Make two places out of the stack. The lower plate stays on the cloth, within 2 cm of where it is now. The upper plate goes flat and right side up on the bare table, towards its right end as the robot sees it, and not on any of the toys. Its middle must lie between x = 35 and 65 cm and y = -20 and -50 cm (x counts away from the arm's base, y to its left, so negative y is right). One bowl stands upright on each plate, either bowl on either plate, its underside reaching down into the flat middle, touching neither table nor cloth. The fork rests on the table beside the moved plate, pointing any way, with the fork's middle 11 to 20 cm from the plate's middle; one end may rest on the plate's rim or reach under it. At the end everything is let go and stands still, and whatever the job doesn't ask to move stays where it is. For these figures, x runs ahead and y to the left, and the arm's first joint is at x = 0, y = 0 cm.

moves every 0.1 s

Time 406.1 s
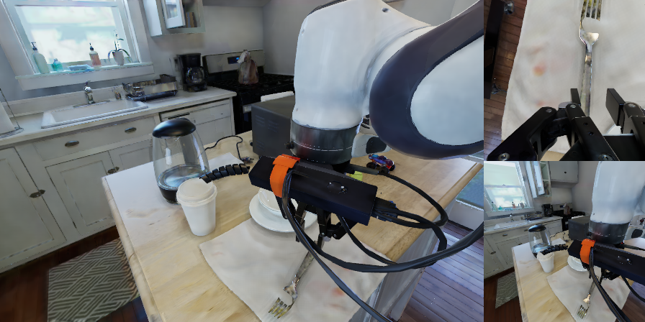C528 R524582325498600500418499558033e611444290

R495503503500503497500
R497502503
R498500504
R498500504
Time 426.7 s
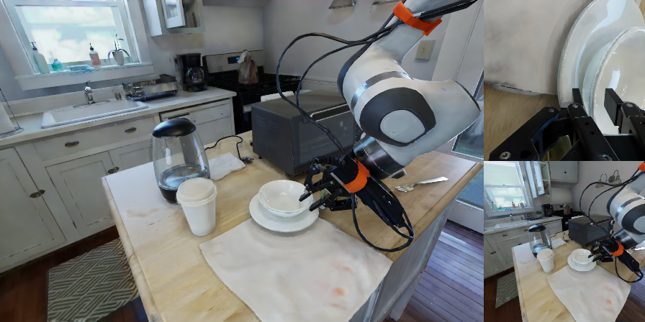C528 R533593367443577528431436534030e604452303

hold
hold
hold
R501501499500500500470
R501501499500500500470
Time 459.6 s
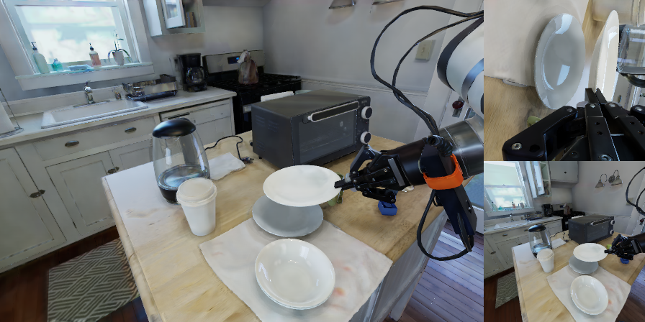C528 R545573355423553535451415522003e625439285

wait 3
R510500505
R520500511500499500497
R532500518500497500497
R541499523500497500497
R544499523500497501497
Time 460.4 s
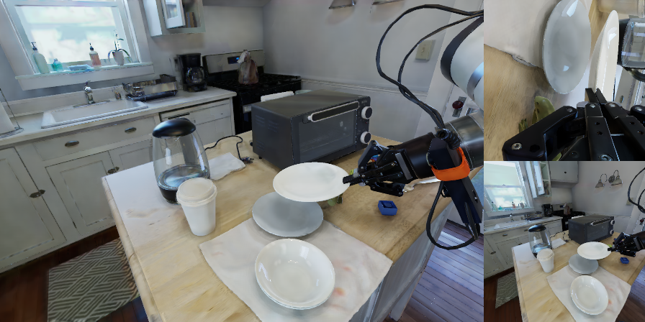C528 R553573360423555533449416520003e627439287

R544499521500497501497
R543499519499496501497
R542499518499496501497
R542499518499496501497
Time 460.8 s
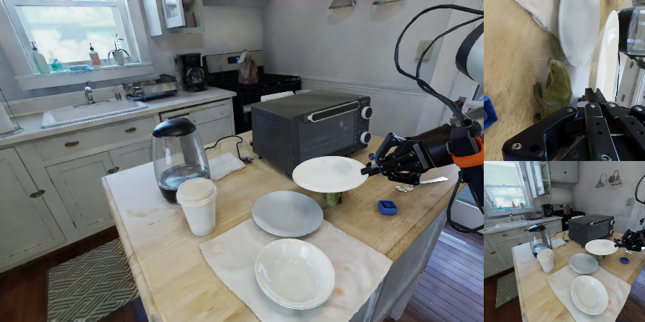C528 R566573368422555530448417519003e630439289

R542499520499496501497
R541500521499495501497
R541500523499495502497
R540501524499495502497
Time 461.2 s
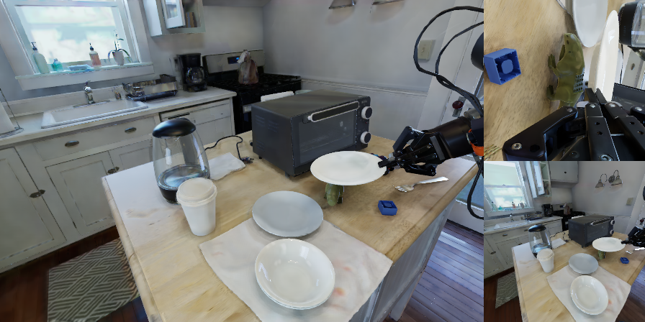C528 R579573375421555527447417517003e633440292

R540501524499496501497
R540501524499496501497
R540501524499495501497
R540500524499495501497
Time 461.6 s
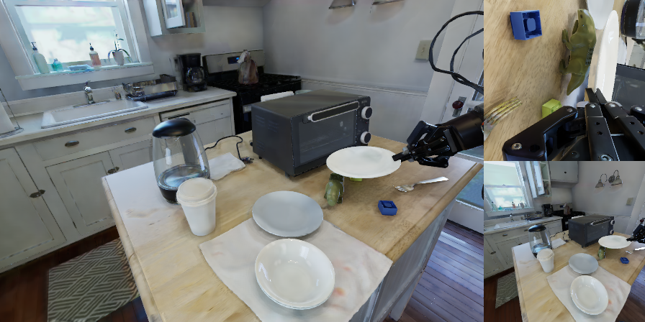C528 R592573382421556524446417515003e636441297

R540501524499495501497
R540501524499495501497
R540501524499495501497
R540501524499495501497
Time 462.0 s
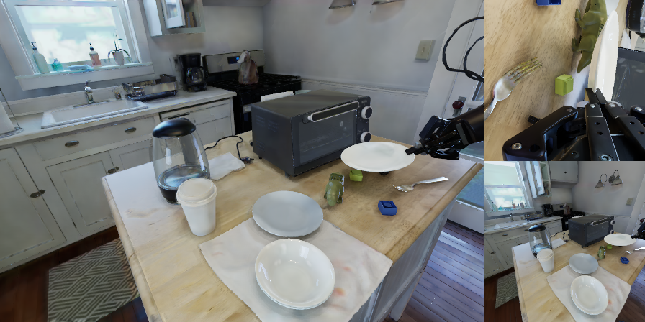C528 R605573390420556521445417513003e638444303

R541501524499495501497
R541501524499495501497
R541501524498495501497
R541501525498494501497
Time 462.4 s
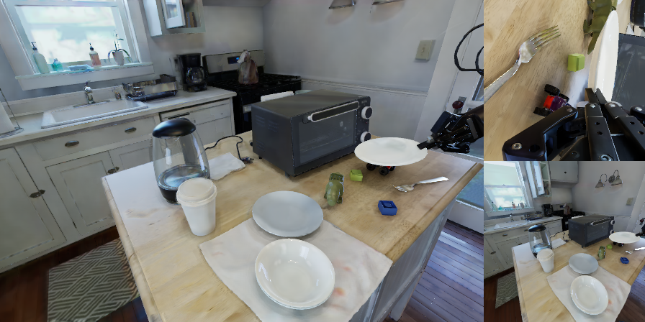C528 R617574397420557519444418511003e640447310

R541501525498494501497
R541501525498494501497
R542501525498494501497
R542501525499494501497
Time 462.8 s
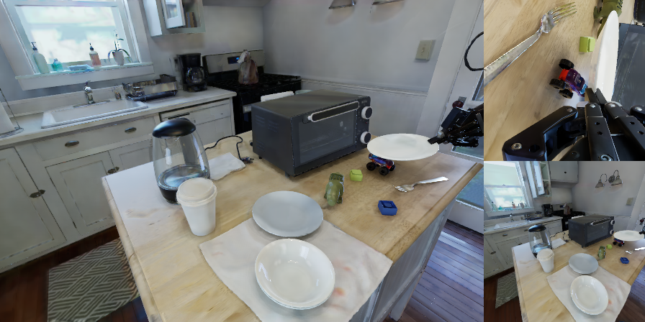C528 R630574404419557515444418509003e644453318

R542501525499494501497
R542501525498494501497
R542502525498494500497
R541506525498494500497
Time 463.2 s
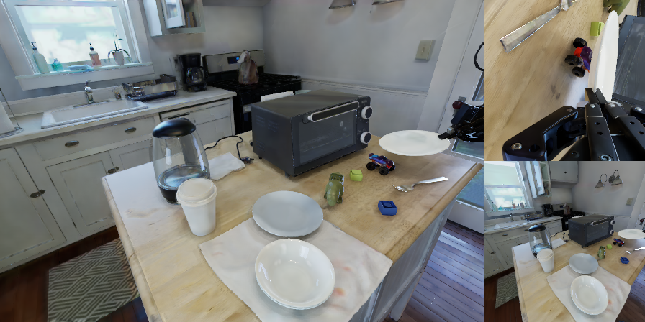C528 R642574412419557513443418507003e648460325

R541510524498493500497
R539513523498493500497
R538519522498493500497
R536523522498494500497
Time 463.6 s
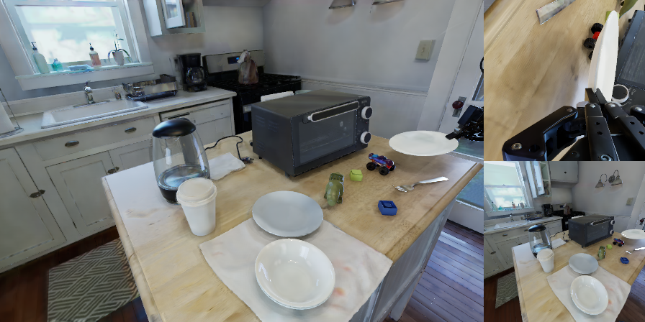C528 R654579419419558509443418505003e653469333

R534524521498494501497
R528526518498494501497
R523525515499494501497
R517522513499495501497
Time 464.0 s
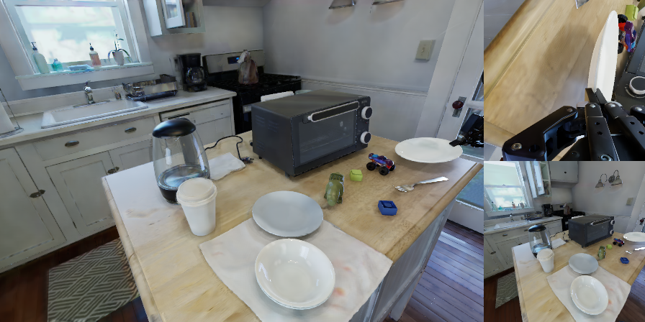C528 R663587423419558507442418504003e659481339

R510515510499495501497
R505511507499496501497
R502508504499496501497
R500506502499497501497
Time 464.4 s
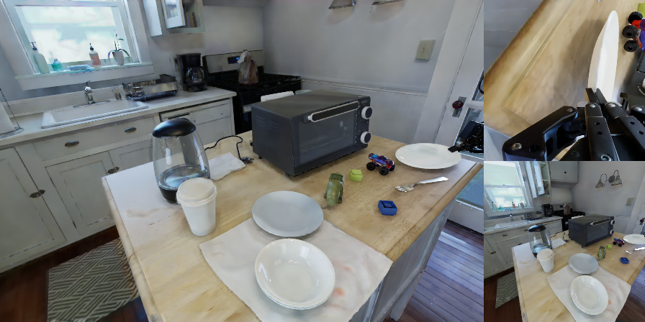C528 R665593425419558505442418503003e661487341

R499502501
hold
hold
hold
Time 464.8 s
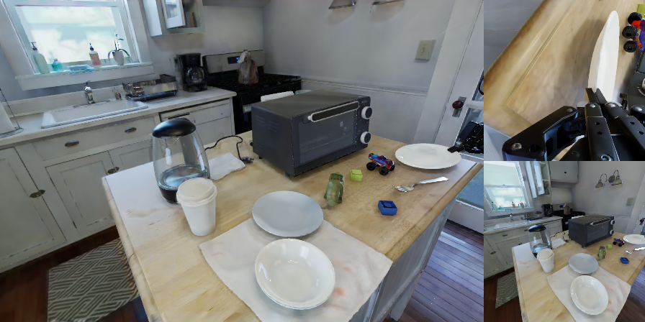C528 R665593425418557504443418503003e662489342

R499502500
R500504500
R500507499
R500509499
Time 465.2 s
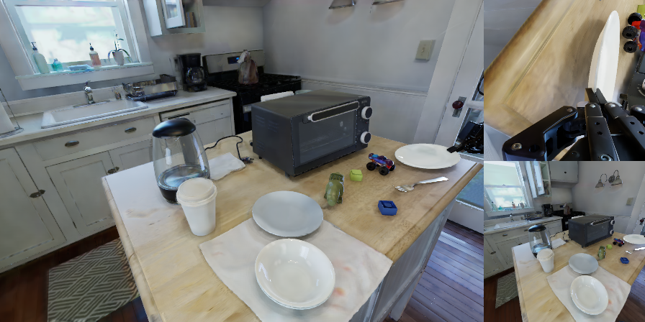C528 R665594426418557504443418503003e662490342

R500509499
R500510499
R500510499
R499509499
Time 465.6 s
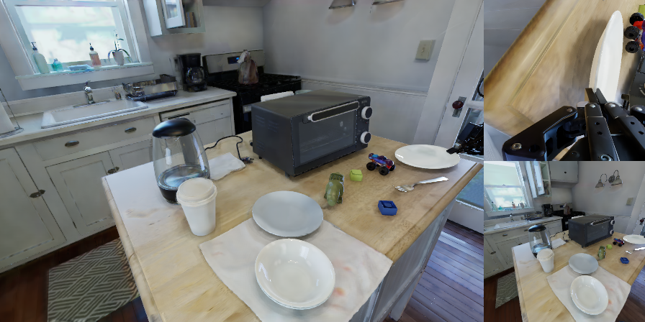C528 R665595426418557503444418503003e663491342

R499508499
R499507499500499499517
R499507499500499499517
R499507499500500499515
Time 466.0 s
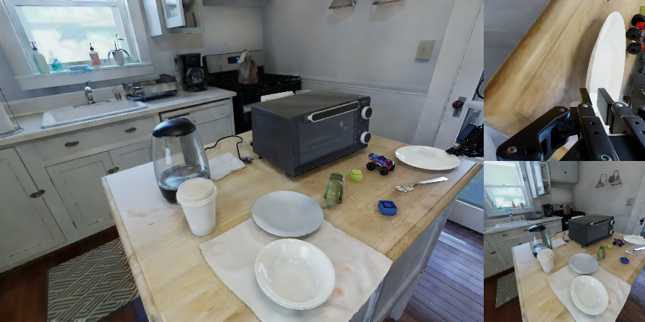C528 R665596425418556503444417503017e663492343

R500504500501500499505
hold
R501497502
R500497501
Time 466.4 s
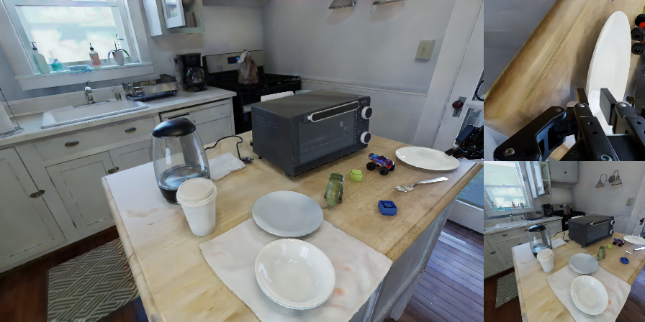C528 R665597425418557503443418504020e663492343

R500497500
R499498499
R499498499
R499497499
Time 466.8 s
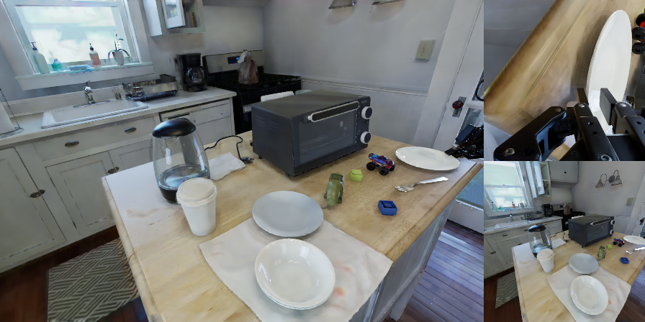C528 R665597426418557503443418502020e663492343

R499498499
R499498498
R499499498
R500500497
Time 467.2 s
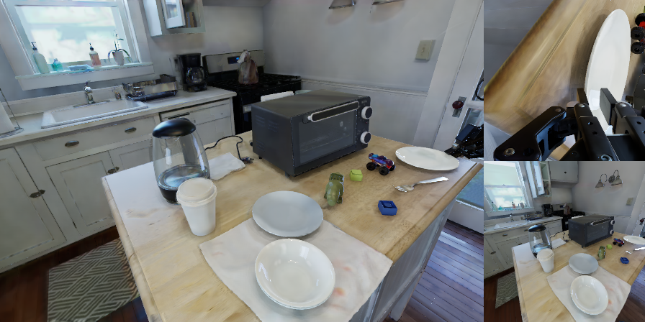C528 R665597426418557503443418502020e663492343

R500500498
hold
hold
hold
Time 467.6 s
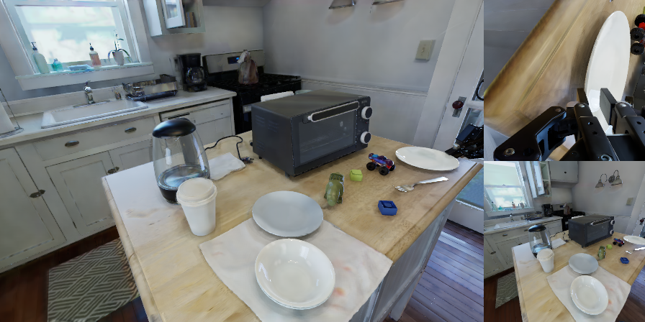C528 R665597425418557503443418503020e663491342

hold
R504499500
R508498500
R514493500
R519487500
R515473497500499499500
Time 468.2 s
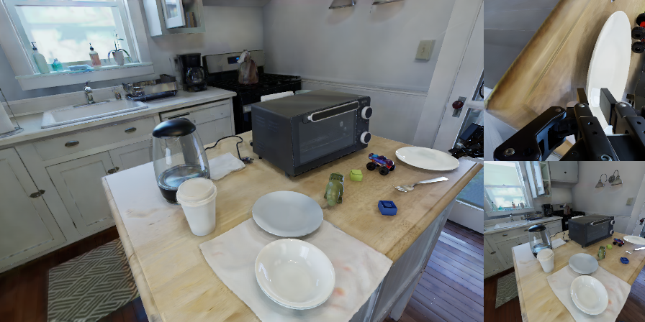C528 R668595425419558504442419503020e663490342

R510460494500499499500
R493453484499498495500
R476450473499497492500
R462461466498497490500
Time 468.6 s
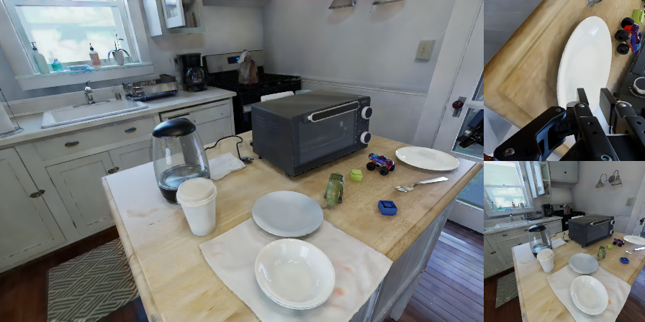C528 R668583423422562504438422500020e659480338

R455472464498498489500
R453483462499499489500
R468492469499500492500
R471496469499500493500
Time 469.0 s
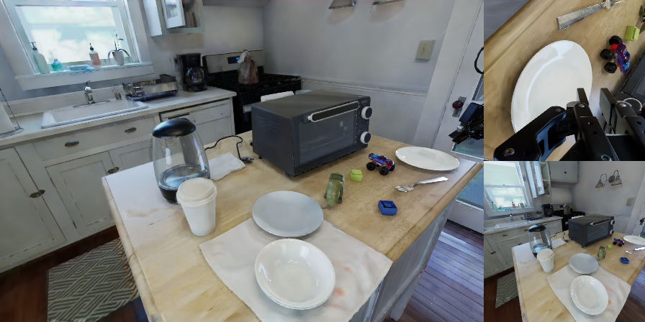C528 R654578415428570502430428499020e648465330

R473498469499500492500
R470499468499499491500
R475498474500499492500
R472496474500499492500
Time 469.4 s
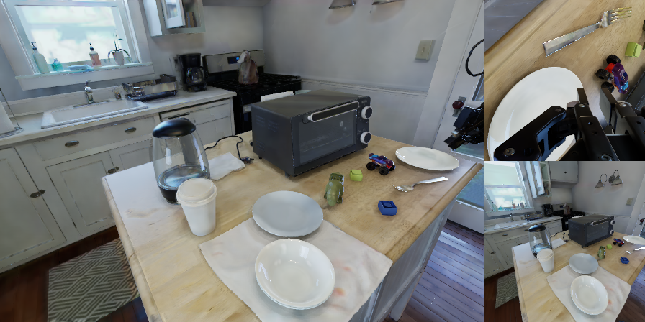C528 R645579407433575502425433498020e642457323

R471496474500500491500
R468496472499500490500
R475495478499500492500
R473494478499501492518
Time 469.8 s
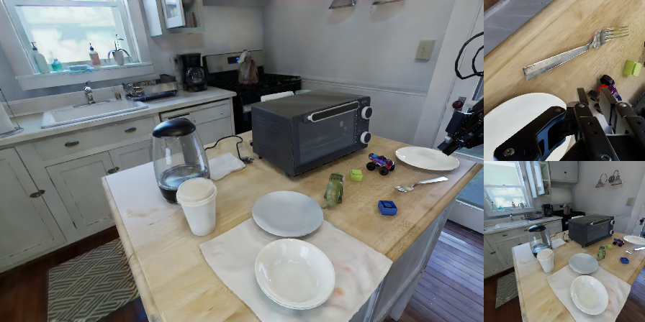C528 R635579400439580501420440496022e638450315

R473494477499501491518
R469495475499501490515
R475494481499501492506
R472493481500501492500
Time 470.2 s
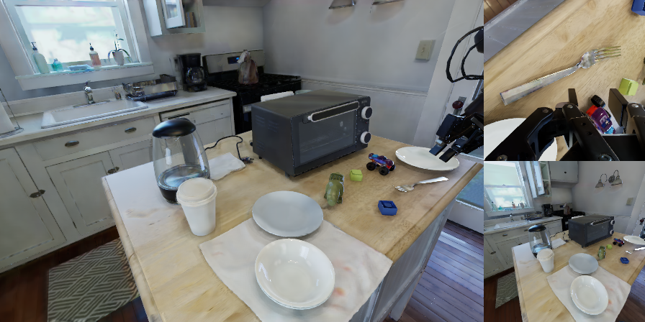C528 R626579392446584500416446495038e635445306

R471493481500501491500
R467494478500501490500
R473493484500501492500
R471493484500501492500
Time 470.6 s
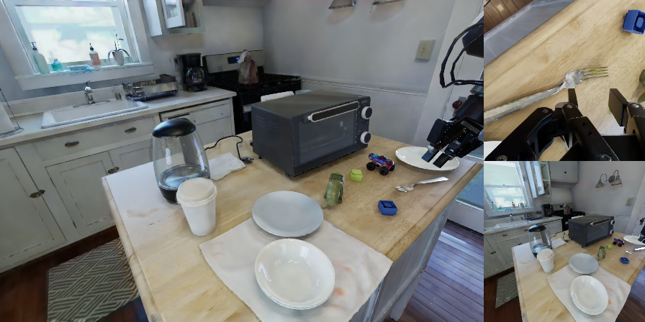C528 R617579385453588500412453493039e635442298

R471493483500502491500
R468494481501502490500
R474494486501502492500
R471493485501501492500
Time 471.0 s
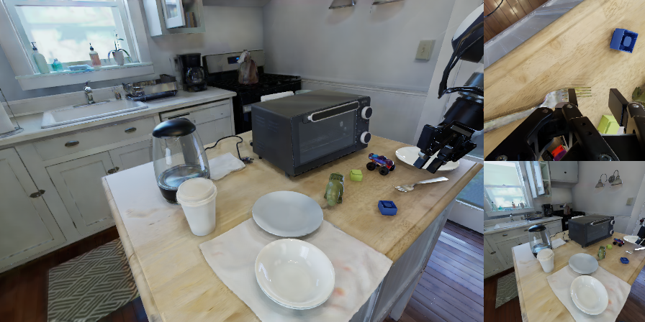C528 R607580377460592500408461492039e635440292

R471493485501502492500
R467493483501502491500
R473494488501502493500
R471494487501502492500
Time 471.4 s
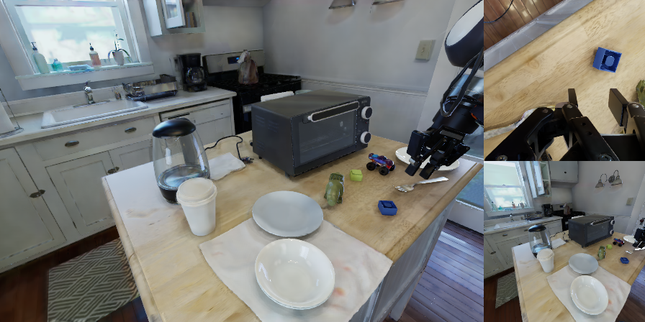C528 R598579370468595499406468490039e635438287

R470494487501502492500
R465495484501502491500
R470495489501502493500
R469495488502502492500
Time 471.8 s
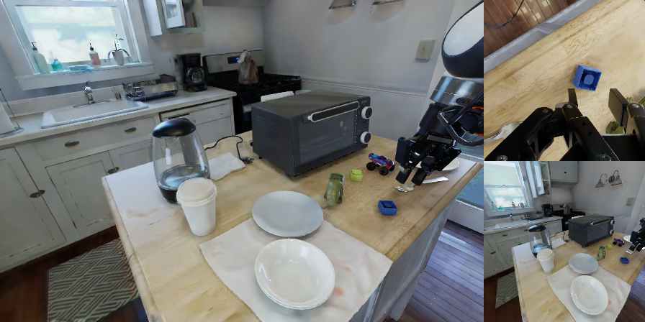C528 R589579363475597499404475489039e634438283

R468495487502502492500
R464495484502502491500
R470495489501503493500
R468495489501503493500
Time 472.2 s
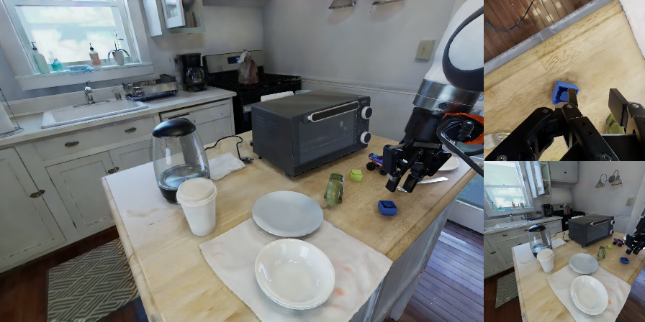C528 R580579356483599500402483487039e633437281

R467496488501503492500
R463496485501502491500
R468496489501502493500
R466496489501502492500
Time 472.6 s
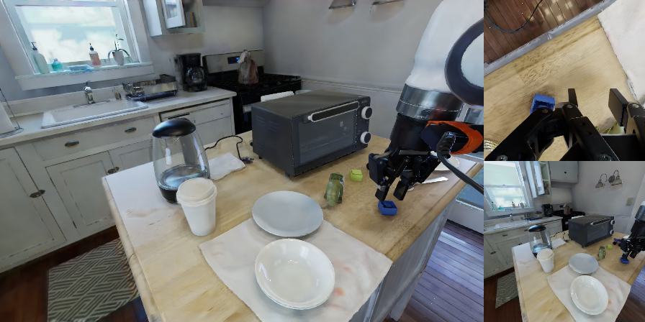C528 R571579350490599502401491486039e631437280

R465496489500503491500
R460496486500503490500
R465497491499503492500
R463499491499502491500
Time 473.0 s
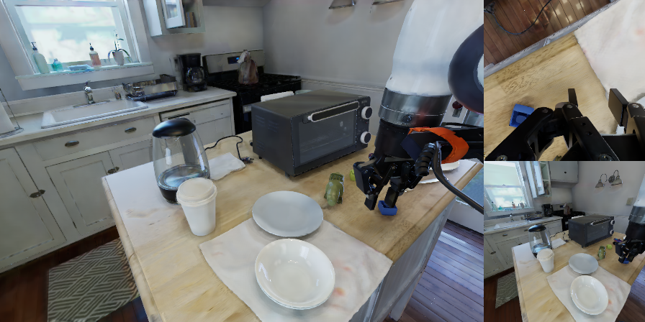C528 R562578342497600503401497485039e629437279

R462501491499502490500
R457501488500502488500
R463502492500503490500
R461502491500503490500
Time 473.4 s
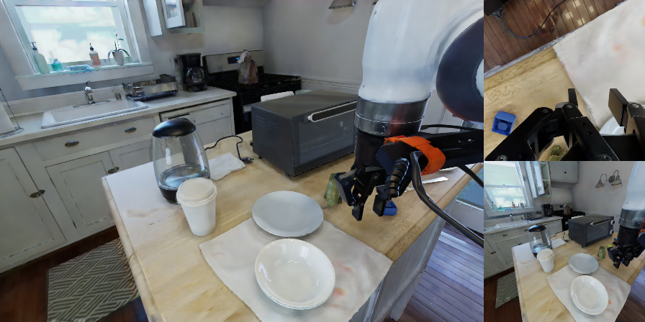C528 R553577336505600503402506483039e624438280

R460503491500503490500
R456503488500503489500
R462503492500503491500
R461506492501503490500
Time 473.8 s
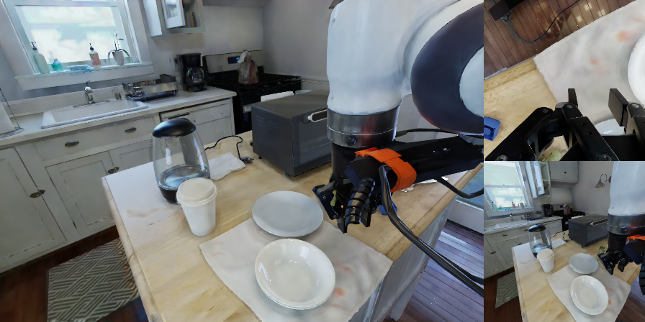C528 R544578329513599503402513482039e618440282

R464509494501503490500
R464511494501503490500
R466511495501503491500
R471510499501503493500
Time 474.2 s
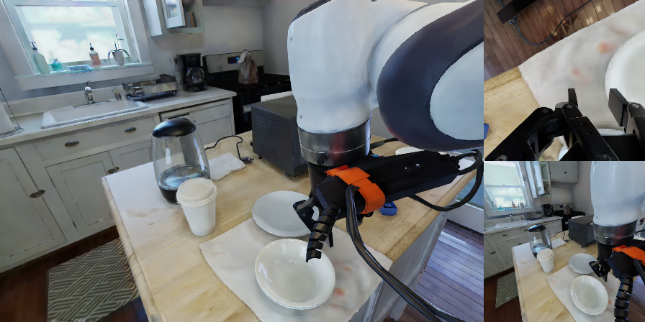C528 R537580324519598504404520481039e611442285

R475509502501503494500
R479508503501503494500
R481507504501503495500
R482507504501503495500
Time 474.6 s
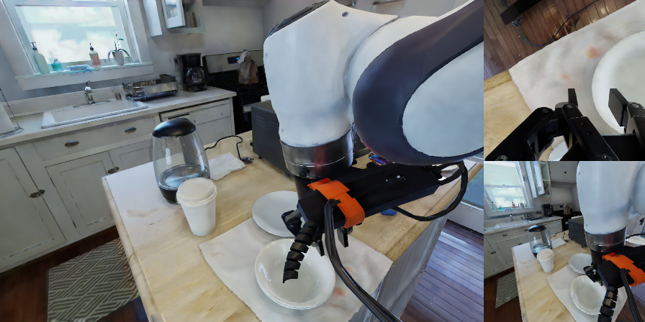C528 R533582322523597504405523481039e607445287

R483507504501503495500
R484506504501504495500
R483506503501504496500
R485505504502503496500
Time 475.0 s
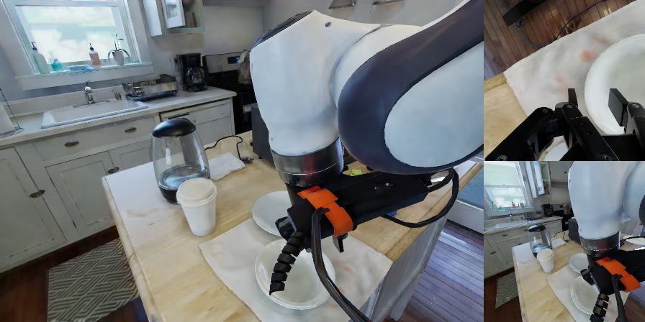C528 R531584321525597504405525481039e604446288

R487503506502503497500
R489502507502503497500
R491501508501504497500
R491500508501504497500
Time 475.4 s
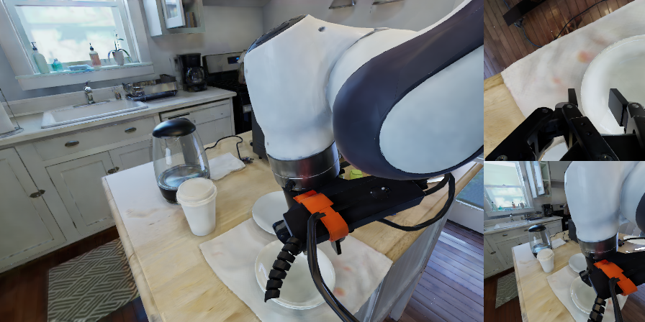C528 R530584321526597504405526481039e603447288

R491500508501504498500
R491501507501503499500
R492501506
R495500504
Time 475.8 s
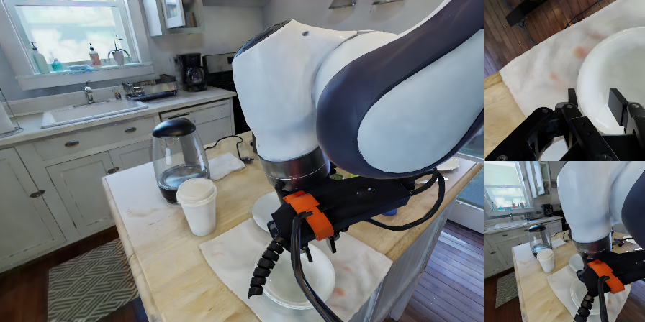C528 R528585322527596504405528484039e601448289

R498499503
R500498502
R501498500
R502498499
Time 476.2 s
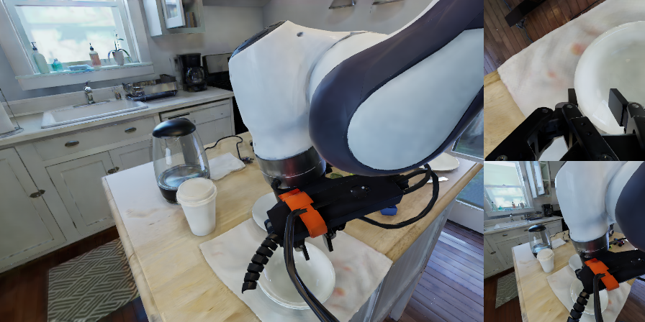C528 R528585323527596504405528484039e600449290

R502499499
R502499499
R502499499
R502499499
R502499499
R502499499
R502499499
R502499499
R502499499
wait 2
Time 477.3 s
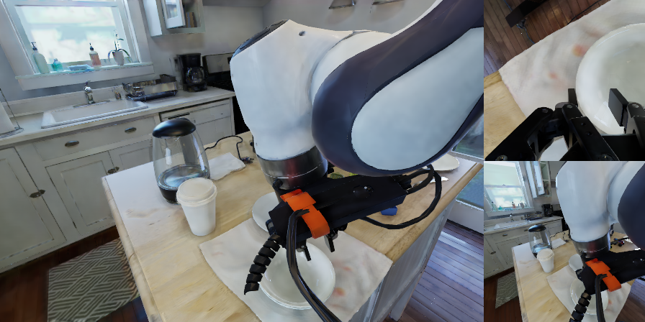C528 R528585322527596504405528484039e601448290

hold
hold
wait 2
R500506500
R502512500
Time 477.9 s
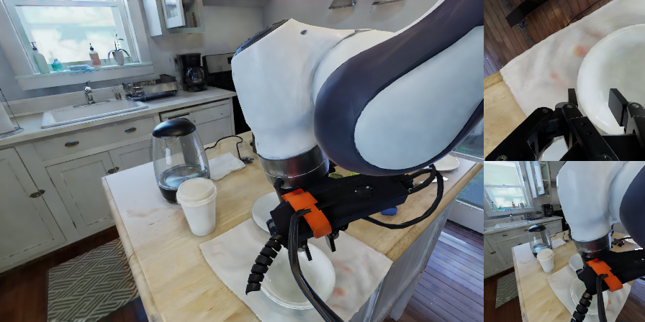C528 R529585322527596504405528484039e601448290

R504521500
R505529500
R505531502
R505531503
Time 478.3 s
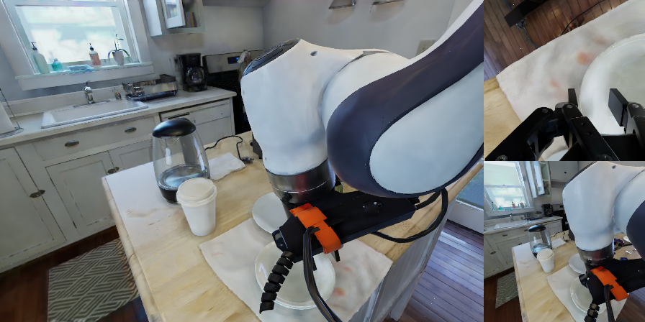C528 R531590321527596504405527482039e600449290

R502524504
R500518505
R498512505
R497508505
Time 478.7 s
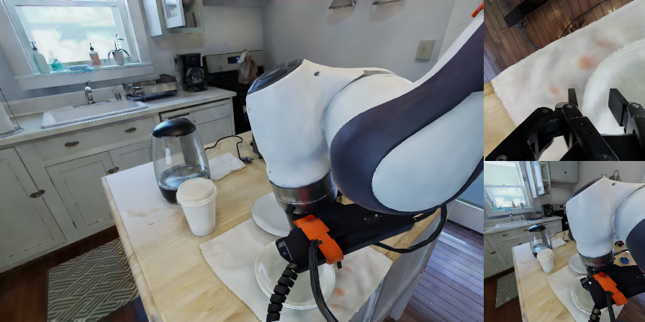C528 R532594321527596504406527482039e598450292

R497507504
R497507504
R497507504501502500461
R497506504501502500461
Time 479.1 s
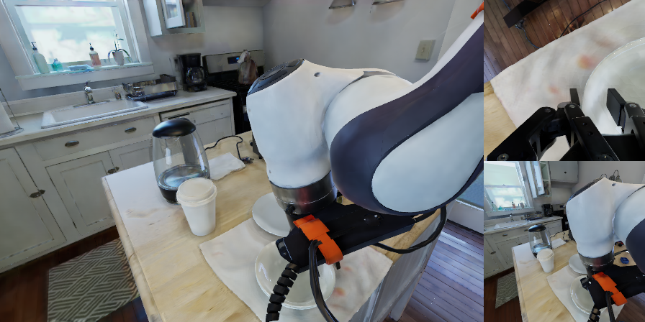C528 R532594321527596504405527483030e598451292

R498506504501501500465
R497505503501501500475
R498505502501501499478
R498505502501501499478
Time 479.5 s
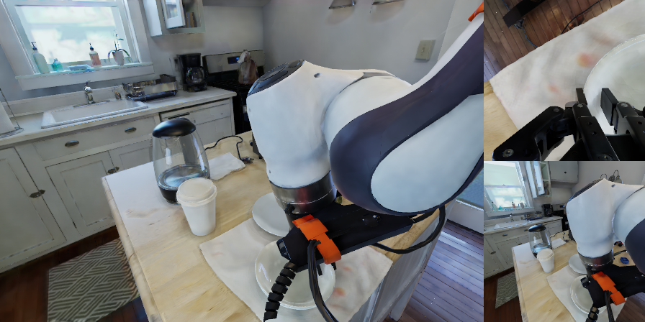C528 R532595322527596504405527483022e598451292

R498505501500500499478
R498505501
R498505501
R498505501
R498505501
R499502502
R500499502
R501494502
R503489502
R504484502500500501490
R505481502499500503490
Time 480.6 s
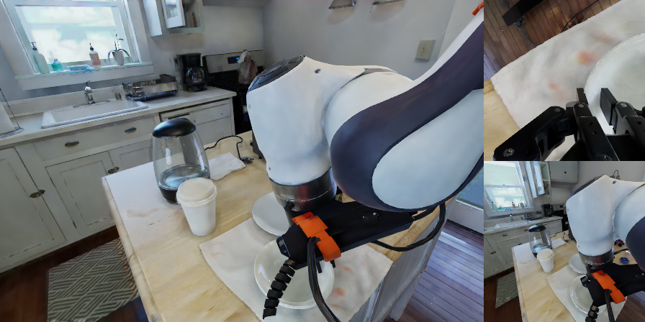C528 R531593322526596505405527484020e599450291

R506480501498500510479
R507482500496500516481
R508483500495500521483
R509484500495500524485
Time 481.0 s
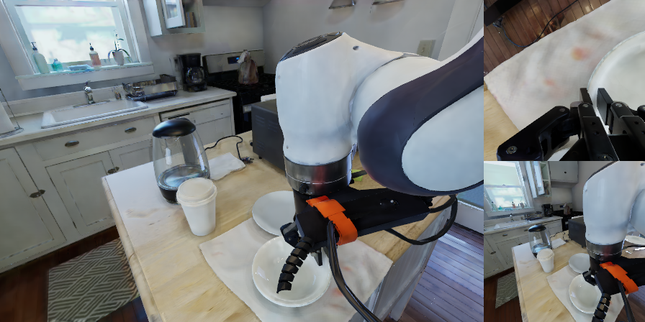C528 R530590323511599502402511484013e605446289

R509483499495500525486
R509483498496499526488
R508482498496499526489
R508482498497498526491
